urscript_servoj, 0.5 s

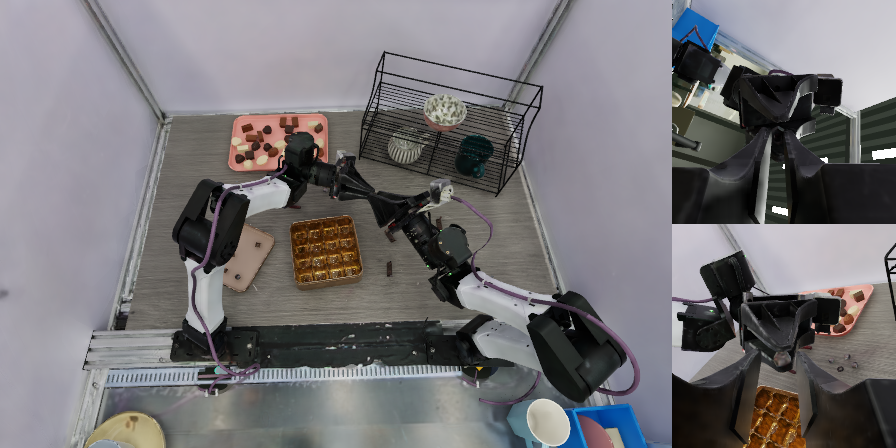R joints 35 67 18 61 2 30, 293 -80 237, 81 55 20, 56 -66 -49, 30. L joints -29 119 73 35 74 -113, 315 -60 220, -22 -97 -5, 53 -16 83, 12. Camera -133 0 939, 45 2 -89, 2 -100 -1
servoj([0.6127, 1.1772, 0.3093, 1.0642, 0.0266, 0.5165]) # right
rq_move(169) # right
servoj([-0.5020, 2.0713, 1.2713, 0.6073, 1.2922, -1.9711]) # left
rq_move(221) # left

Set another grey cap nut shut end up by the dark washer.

servoj([0.6127, 1.1989, 0.3094, 1.0822, 0.0273, 0.5165]) # right
rq_move(166) # right
rq_move(255) # left
